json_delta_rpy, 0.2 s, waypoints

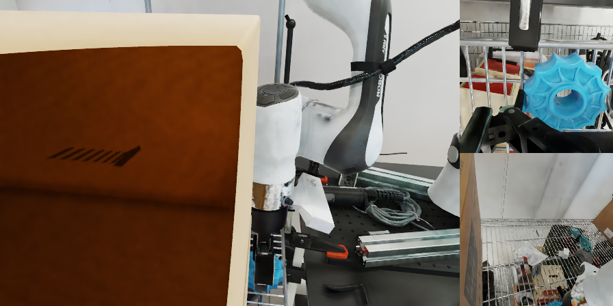R 415 185 23, -2 1 -100, -10 99 1, 89. Camera 402 604 482, 16 -88 -45, -98 -17 0

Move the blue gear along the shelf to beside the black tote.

{"arm": {"position": {"x": 2.5, "y": -1.4, "z": -9.8}, "rotation": {"roll": -0.7, "pitch": -0.6, "yaw": 0.0}}}
